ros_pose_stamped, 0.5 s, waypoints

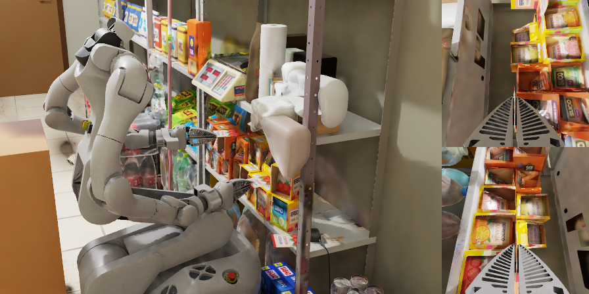R 452 -28 117, 92 40 -1, 1 1 100, 4. L 428 278 211, 96 -27 0, 1 1 -100, 4. Camera -303 -1646 915, 35 87 -34, 93 -37 0
right_pose: {position: {x: 0.4524, y: -0.0276, z: 0.1166}, orientation: {x: 0.388, y: 0.595, z: 0.589, w: 0.386}}
right_gripper: {position: 0.0039}
left_pose: {position: {x: 0.4283, y: 0.2779, z: 0.2114}, orientation: {x: -0.424, y: 0.564, z: -0.564, w: 0.429}}
left_gripper: {position: 0.0038}

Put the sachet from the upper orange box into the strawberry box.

right_pose: {position: {x: 0.3692, y: -0.0835, z: 0.1864}, orientation: {x: 0.422, y: 0.601, z: 0.621, w: 0.274}}
right_gripper: {position: 0.0026}
left_pose: {position: {x: 0.3907, y: 0.1683, z: 0.2548}, orientation: {x: -0.278, y: 0.651, z: -0.649, w: 0.279}}
left_gripper: {position: 0.0024}
